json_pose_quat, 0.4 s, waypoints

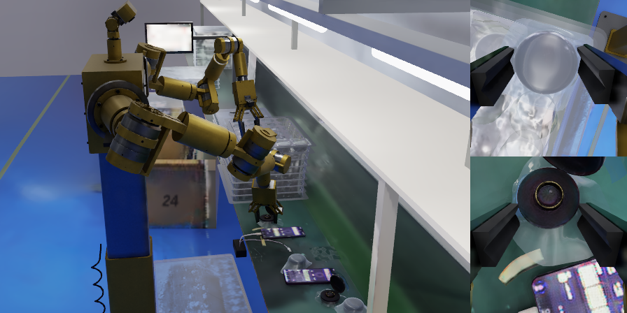R 461 75 17, 16 47 -87, 95 -31 1, 54. L 445 355 265, 11 -32 -94, -95 -31 0, 56. Camera 83 -1766 958, 13 93 -34, 99 -14 0
{"right": {"position": [0.461, 0.075, 0.017], "rotation": [0.149, -0.781, -0.570, -0.210], "gripper": 0.054}, "left": {"position": [0.445, 0.355, 0.265], "rotation": [0.101, 0.798, -0.577, 0.140], "gripper": 0.056}}

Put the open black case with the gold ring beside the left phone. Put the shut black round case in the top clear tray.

{"right": {"position": [0.461, 0.074, 0.017], "gripper": 0.038}, "left": {"position": [0.445, 0.360, 0.254], "rotation": [0.102, 0.796, -0.579, 0.141], "gripper": 0.039}}
